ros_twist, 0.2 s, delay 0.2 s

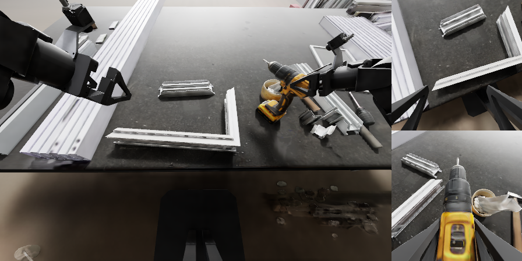R 565 -329 197, 63 40 -66, 53 -85 0, 50. L 446 225 276, 44 -18 -88, -38 -93 0, 99. Base. Camera 218 23 481, 50 0 -87, -1 -100 0

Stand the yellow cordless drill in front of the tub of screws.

right_twist: {linear: {x: -0.007, y: -0.006, z: -0.019}, angular: {x: -0.03, y: 0.04, z: -0.01}}
right_gripper: {position: 0.080}
left_twist: {linear: {x: 0.000, y: 0.000, z: 0.000}, angular: {x: 0.00, y: 0.00, z: 0.00}}
left_gripper: {position: 0.099}
cmd_vel: {linear: {x: 0.000, y: 0.000}, angular: {z: 0.01}}
